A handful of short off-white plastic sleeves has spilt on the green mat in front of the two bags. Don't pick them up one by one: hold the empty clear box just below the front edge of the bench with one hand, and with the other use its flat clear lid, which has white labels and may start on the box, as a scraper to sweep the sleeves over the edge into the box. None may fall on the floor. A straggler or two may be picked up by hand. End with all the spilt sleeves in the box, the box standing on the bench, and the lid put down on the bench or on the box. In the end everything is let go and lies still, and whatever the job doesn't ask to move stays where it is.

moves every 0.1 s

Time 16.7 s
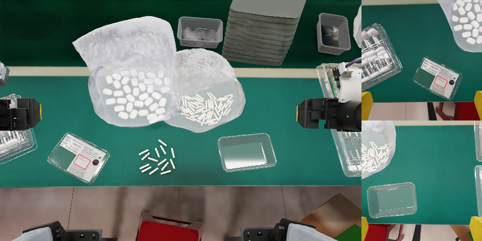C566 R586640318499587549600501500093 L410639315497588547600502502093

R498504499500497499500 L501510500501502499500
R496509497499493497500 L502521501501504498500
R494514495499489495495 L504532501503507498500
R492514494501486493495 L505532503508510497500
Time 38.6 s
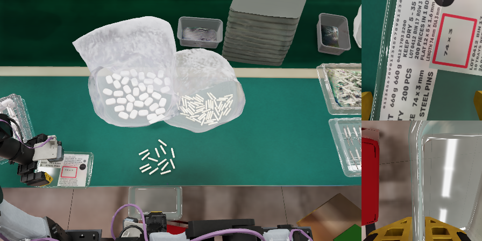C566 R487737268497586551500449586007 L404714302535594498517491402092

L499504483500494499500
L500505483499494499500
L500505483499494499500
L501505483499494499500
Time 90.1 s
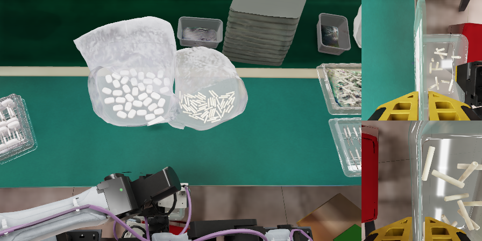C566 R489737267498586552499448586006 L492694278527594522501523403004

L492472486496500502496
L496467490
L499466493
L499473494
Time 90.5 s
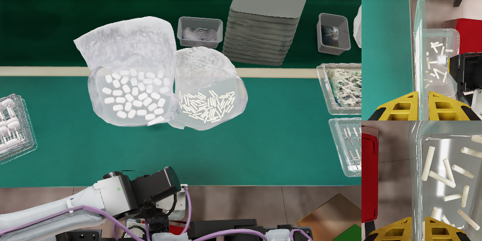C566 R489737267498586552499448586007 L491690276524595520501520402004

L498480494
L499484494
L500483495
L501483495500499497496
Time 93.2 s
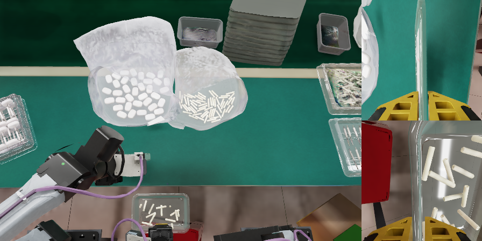C566 R492722257498587549499451587007 L462690300522590537506537407004

R513455495494501502495 L490512520508506499496
R522458497494501501495 L495515517507506499496
R530455500493500500495 L494519517506505499496
R527464501494500499495 L494516515505503500496
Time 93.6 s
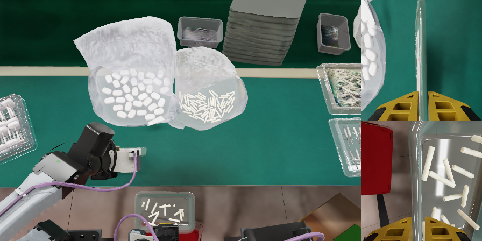C566 R496710257496589545501455589007 L460692304524588541504541409004

R530472509494500498495 L498515514504503500514
R535479515494499497495 L500515513503503500505
R539480520494499497495 L498517512
R534482525494499499495 L497519508501502501540
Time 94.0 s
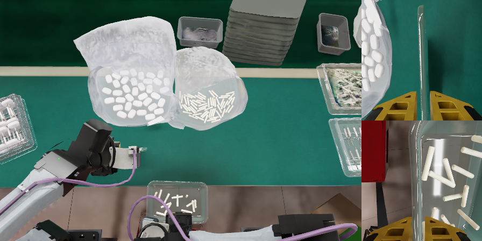C566 R505705264499591542502458591007 L460693308525587543503544410017

R527487528494498501495 L496520504501502501540
R526494531493497500495 L496521501500502501530
R517495522494496502495 L496519501500501501509
R511494522494495504495 L497522497500501501508
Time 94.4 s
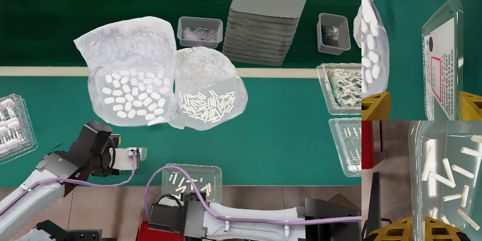C566 R515704276505592538502462592007 L459695307525586543502544410057

R509494524494494506495 L497528492
R512494530494495506495 L497534486
R509494524496495506495 L498527490
R507496523496494507495 L500525492
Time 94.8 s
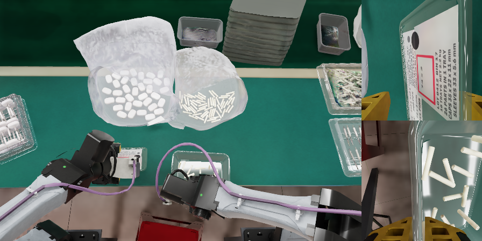C566 R521705286506594533503466594007 L459703303525588540500541409059

R507498525496494507495 L500524494504498499500
R508499527496495507495 L498527492504498499500
R504503523498495507495 L497522488504498500500
R499508515499493507495 L498515486504497499500
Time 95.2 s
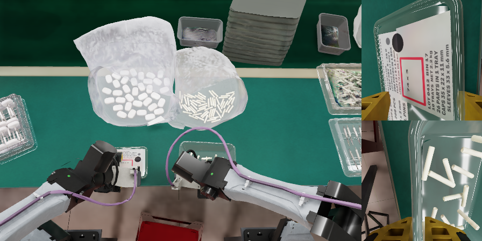C566 R527707295506595530502470595007 L459710297526588539499540409059

R495509507499494507495 L498508490505497499500
R492508504500495507495 L497505495504496500500
R490505502500497507495 L495505500504496501500
R490504500499497506495 L494507501503496501500
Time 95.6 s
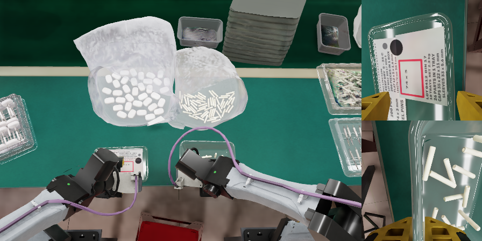C566 R527709296505595530500470595007 L460710295527587540500542409059

R490503500499497506521 L493507502503497501500
R491502499499498506521 L493507502503497501500
R492502498499498505516 L493507503503497501500
R493501497499499505500 L494506503503498501500
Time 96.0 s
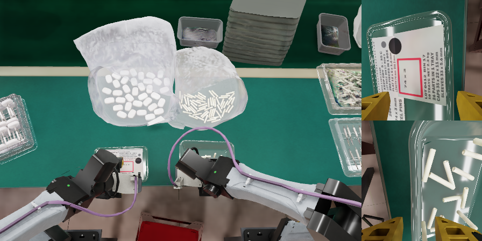C566 R526710297502595530499470595026 L460711294527587541500543409059

R494500498499499504500 L495505503502498501500
R496499499499499503500 L497502503
R497492498 L498493501501499500507
R499487496 L498486498500499501506
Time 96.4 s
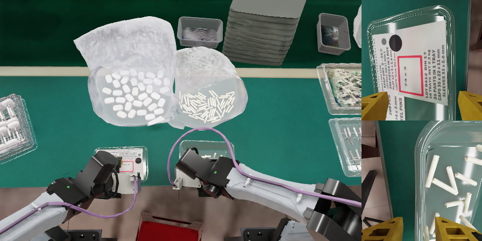C566 R525710296500596529499471596026 L459711295526586544501545411063

R500475493 L498472494500500501516
R499463490 L497462490498500502513
R499452483501501501522 L499455488497500502520
R498446475501501501522 L497456485496500503513
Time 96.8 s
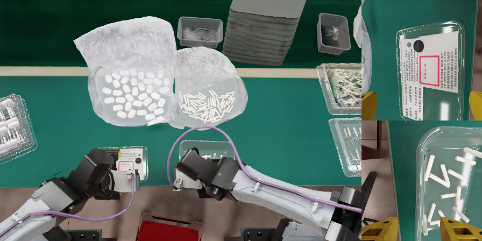C566 R524702294497595530498470595041 L461698295529583548503549413086

R503457476500502499524 L493474484494500504509
R508471481499503498513 L491489485493500505500
R511481488499505497507 L492498487493500505500
R509484490499504497500 L495497490494500504500
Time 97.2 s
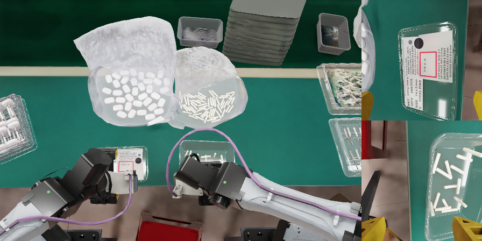C566 R524695288497596529498471596059 L459694293527585546503547412091

R504481492501503499500 L498492493496501503500
R502479493502503500500 L499490495498501502500
R502481495502503501500 L500492495
R503483497502503500500 L499494496
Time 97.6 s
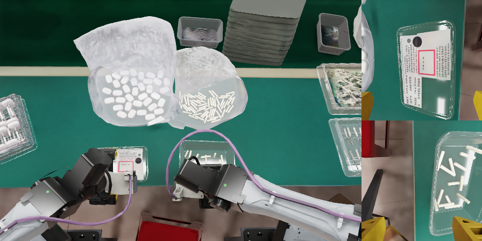C566 R525694286498596528498472596059 L459693292526586545502546411091

R503485499502502500500 L500494496
R502486500 L499493496
R501486500502502500500 L499493496
R501486500502502501500 L500494497
